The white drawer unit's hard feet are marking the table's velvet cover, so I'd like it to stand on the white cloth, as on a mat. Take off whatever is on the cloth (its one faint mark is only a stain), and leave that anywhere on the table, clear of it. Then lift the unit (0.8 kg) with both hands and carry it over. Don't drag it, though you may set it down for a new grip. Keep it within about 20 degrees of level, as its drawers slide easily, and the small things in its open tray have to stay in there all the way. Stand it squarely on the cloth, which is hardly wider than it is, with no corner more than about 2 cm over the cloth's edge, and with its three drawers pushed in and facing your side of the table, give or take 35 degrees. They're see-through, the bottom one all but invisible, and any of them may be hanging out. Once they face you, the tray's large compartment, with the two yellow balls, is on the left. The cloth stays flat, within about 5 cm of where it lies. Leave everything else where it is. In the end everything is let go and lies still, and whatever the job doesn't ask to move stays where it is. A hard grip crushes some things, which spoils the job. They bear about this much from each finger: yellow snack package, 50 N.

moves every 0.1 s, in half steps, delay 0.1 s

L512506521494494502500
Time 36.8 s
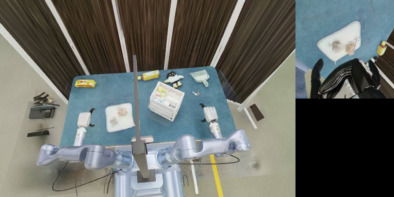C560 R589778377458583537492456589105e606704302 L394783372554576537504453588104e369711295

L525514542488490503500
L548518570482486503500
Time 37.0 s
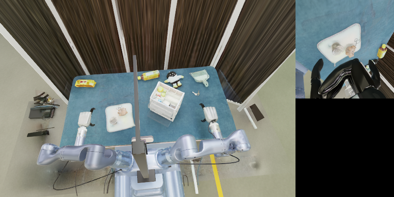C560 R589778377458583537492456589105e606704302 L394784375551578537503456590104e369712297

L557526587478480504500
L581532587474476502500
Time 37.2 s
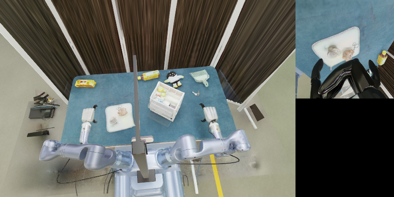C560 R589778377458583537492456589105e606704302 L398787383545583534498463593104e371713303

L590538578472474504500
L610544555472474500500
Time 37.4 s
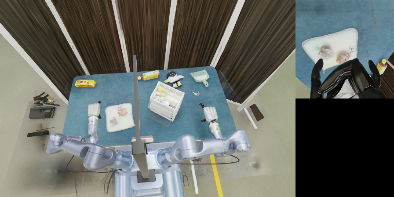C560 R589778377458583537492456589105e606704302 L404790391538587530490472595104e375718314

L613548537472472502500
L615552517470472504500
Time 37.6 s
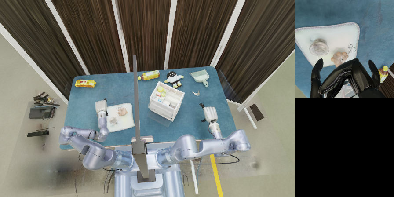C560 R589778377458583537492456589105e606704302 L414795397534591524481481596104e384725325

L612550507471472506500
L592542501478478504500
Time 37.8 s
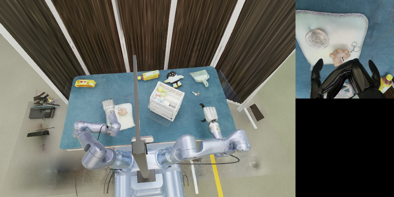C560 R589778377458583537492456589105e606704302 L425800399529594518472491595104e398731335

L574534500482484505500
L536518501490492503500
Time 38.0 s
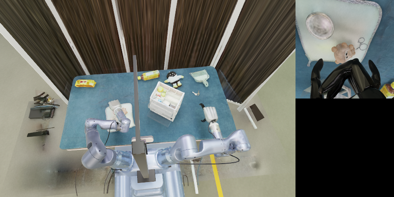C560 R589778377458583537492456589105e606704302 L434804399526596512465498594104e410735340

L516506499
hold
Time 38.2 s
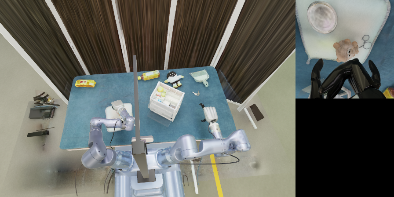C560 R589778377458583537492456589105e606704302 L437806399526596510463500593104e415736341

hold
hold
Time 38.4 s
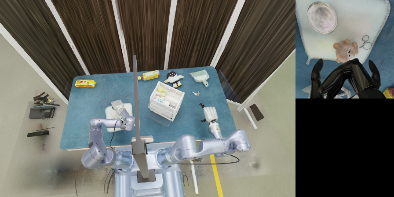C560 R589778377458583537492456589105e606704302 L437806399526596510463500593104e415736341

L502520500
L506540500
L510554501
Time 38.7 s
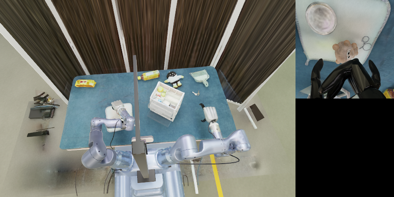C560 R589778377458583537492456589105e606704302 L437808399525596511462500593104e416737341

L508556501
L506548500
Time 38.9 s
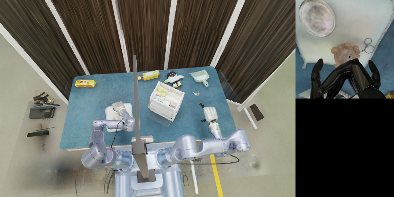C560 R589778377458583537492456589105e606704302 L438813399525596511463500593104e418740340

L506542498e522506500
L504524500500500500460e515496507
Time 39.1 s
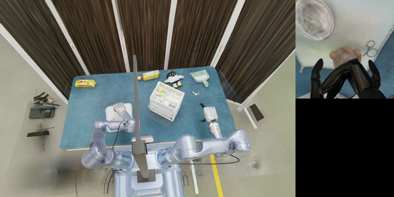C560 R589778377458583537492456589105e606704302 L438818399526596511462500593104e420741339

L504508500500502500460
L502500500500502500460
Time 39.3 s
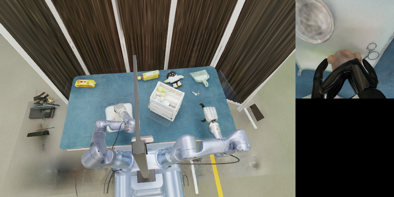C560 R589778377458583537492456589105e606704302 L439820399526596510462500593072e422741340

L500500500500500500473
L500500500500500500481
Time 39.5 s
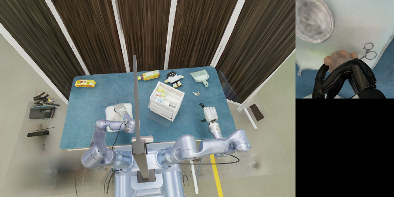C560 R589778377458583537492456589105e606704302 L439820399526596510463500593060e422741340

L500500500500500500481
L500478500500500500481e497476518
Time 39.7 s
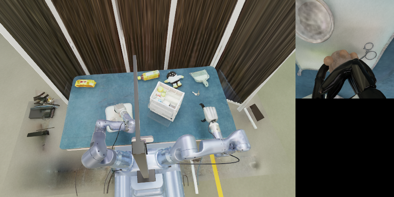C560 R589778377458583537492456589105e606704302 L439820399526596510463500593060e422741340

L500456500e490464523
L498440506
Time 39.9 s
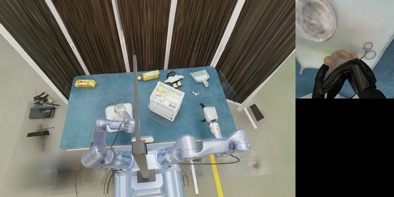C560 R589778377458583537492456589105e606704302 L439818399526596510463501593060e421738342

L498440504
L500464502
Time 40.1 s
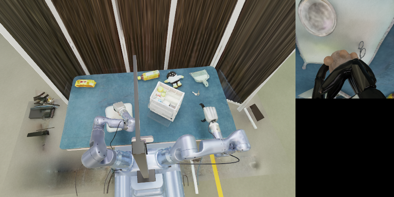C560 R589778377458583537492456589105e606704302 L439812399526596510463500593060e420735343

L500488502
hold
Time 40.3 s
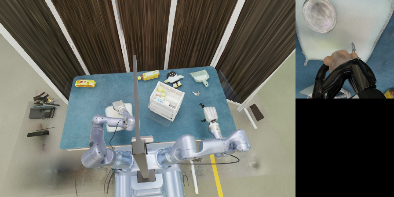C560 R589778377458583537492456589105e606704302 L438809399525596510463500593060e419734344

hold
hold
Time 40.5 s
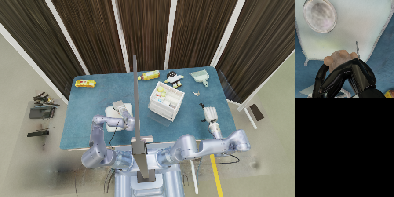C560 R589778377458583537492456589105e606704302 L439809399526596510463500593060e419734344

hold
hold
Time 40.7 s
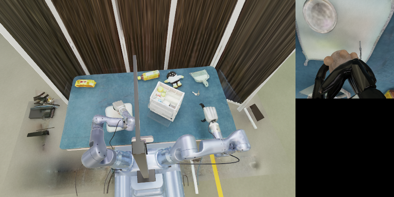C560 R589778377458583537492456589105e606704302 L439809399526596510463500593060e419734344

hold
hold
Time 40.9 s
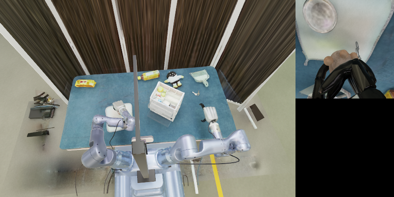C560 R589778377458583537492456589105e606704302 L439809399526596510463500593060e419734344

hold
hold
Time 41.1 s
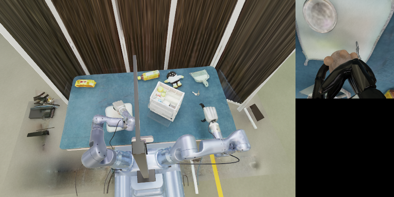C560 R589778377458583537492456589105e606704302 L439809399526596510463500593060e419734344

hold
hold
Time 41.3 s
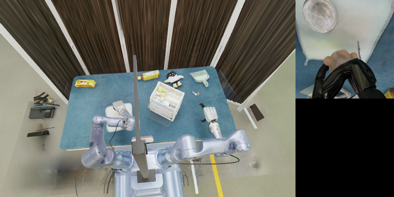C560 R589778377458583537492456589105e606704302 L439809399526596510463500593060e419734344

hold
hold
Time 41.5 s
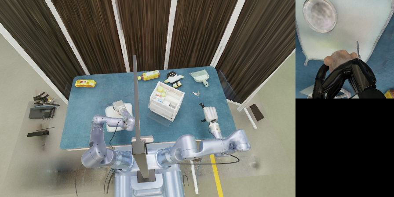C560 R589778377458583537492456589105e606704302 L439809399526596510463500593060e419734344

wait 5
L480480500
L458462501
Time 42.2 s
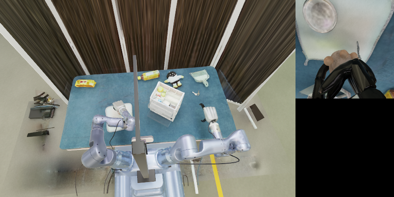C560 R589778377458583537492456589105e606704302 L439808399526596510463500593060e418733344

L414468501
L388482497
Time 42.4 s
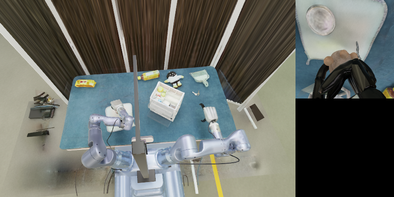C560 R589778377458583537492456589105e606704302 L433804400526596510464500593060e412730344

L370494495
L370500497
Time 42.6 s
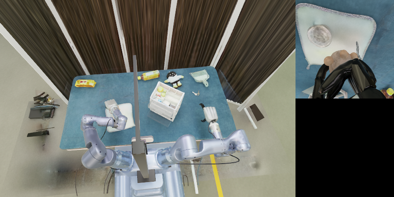C560 R589778377458583537492456589105e606704302 L422803399526596510463500593060e402726341

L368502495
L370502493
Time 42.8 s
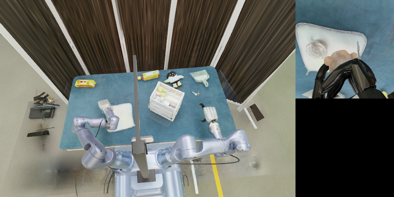C560 R589778377458583537492456589105e606704302 L409803399526596510463500593049e393722336

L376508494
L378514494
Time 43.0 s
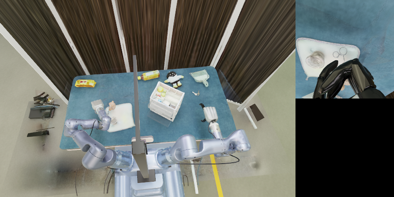C560 R589778377458583537492456589105e606704302 L396803399526596510463500593031e386718331

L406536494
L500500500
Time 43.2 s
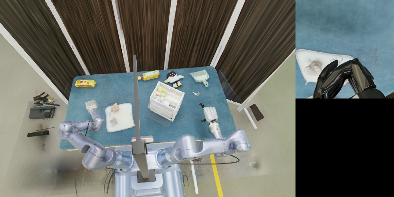C560 R589778377458583537492456589105e606704302 L385805399526596511463499593031e382716327

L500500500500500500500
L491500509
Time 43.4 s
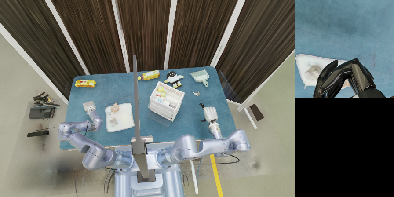C560 R589778377458583537492456589105e606704302 L384805399525596511463500593031e381717326

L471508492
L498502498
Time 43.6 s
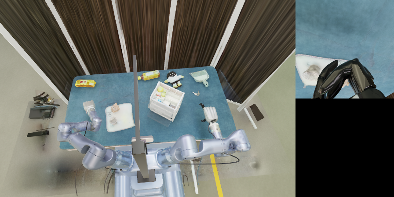C560 R589778377458583537492456589105e606704302 L382805399525596511462499593031e381717325

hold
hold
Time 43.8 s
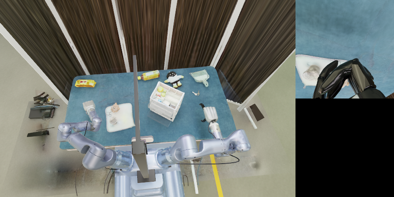C560 R589778377458583537492456589105e606704302 L382805399525596511462499593031e381717325

L530504506498496502540
L559504515498492504540
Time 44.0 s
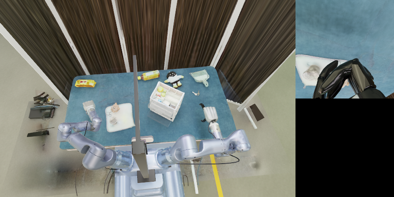C560 R589778377458583537492456589105e606704302 L382806399524596511462499592040e382717326

L602504528498490504540
L618504532496488506533
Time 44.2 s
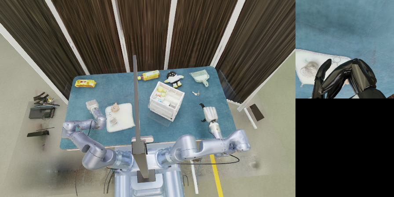C560 R589778377458583537492456589105e606704302 L389806401522597511459499591070e387720331

L632506533496486506521
L630506531496484506509
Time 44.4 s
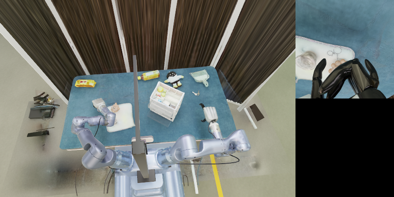C560 R589778377458583537492456589105e606704302 L402806404519598510454499589092e398724339

L611506523496488506506
L589504517496492504500
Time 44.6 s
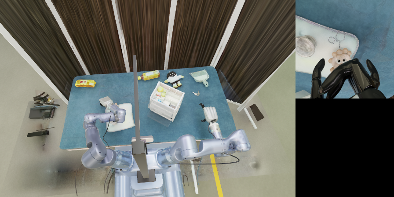C560 R589778377458583537492456589105e606704302 L414806408516598510450500587097e411728345

L544504508498494502500
L514502501
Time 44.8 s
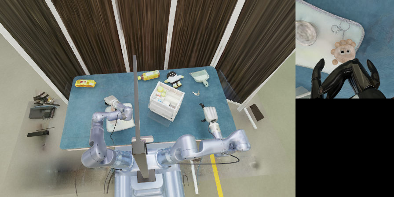C560 R589778377458583537492456589105e606704302 L422807409515598509448500585098e420729347

L496502498
hold
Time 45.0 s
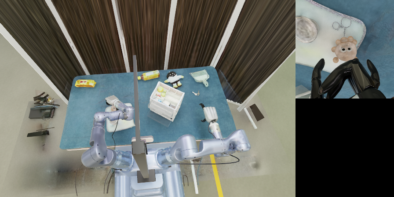C560 R589778377458583537492456589105e606704302 L423807409515598509448500585098e422729347

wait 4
L502520500
L502540500
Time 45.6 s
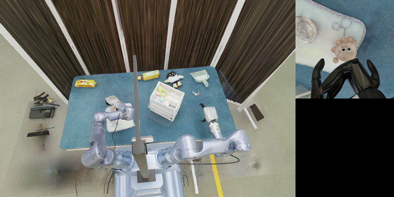C560 R589778377458583537492456589105e606704302 L422807409515598509447500585098e422730347

L508552501
L508552503
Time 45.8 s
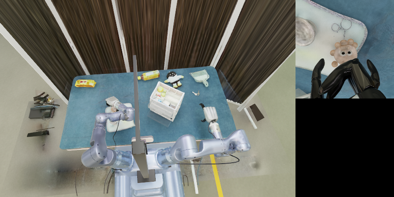C560 R589778377458583537492456589105e606704302 L422812409515598509446500584098e424732346

L510546503
L508540503
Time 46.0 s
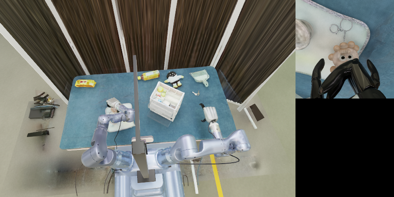C560 R589778377458583537492456589105e606704302 L422817410515598509446500584098e427735345

L506522502500502500460
L506506500500502500460
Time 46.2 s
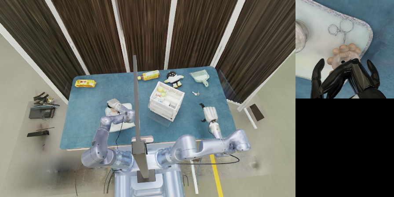C560 R589778377458583537492456589105e606704302 L423821410515598509447500585089e430737343

L504500502500502500460
L504500502500502500477
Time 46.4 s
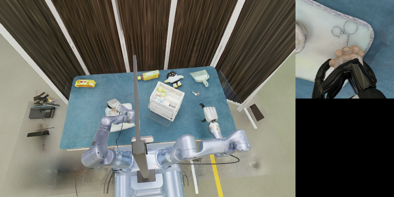C560 R589778377458583537492456589105e606704302 L423821410515598509447500585063e430738343

L504500502500502500482e507488507
L502498502500502500483e507488509
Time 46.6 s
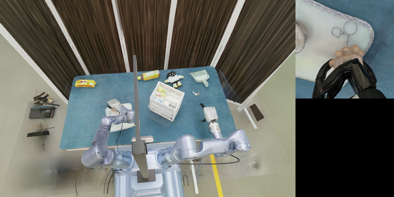C560 R589778377458583537492456589105e606704302 L423821410515598509447500585060e430737343

L500476502500500500483
L500454502500500500483
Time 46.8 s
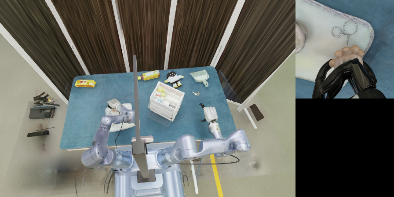C560 R589778377458583537492456589105e606704302 L424821410515598509448501585060e430736344

L496444502
L494442500
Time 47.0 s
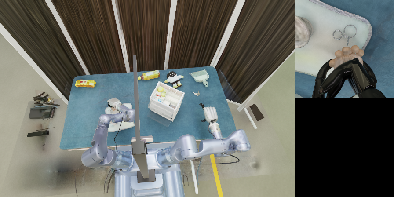C560 R589778377458583537492456589105e606704302 L424815410515598509448501585060e428733346

L494466498
L494490500
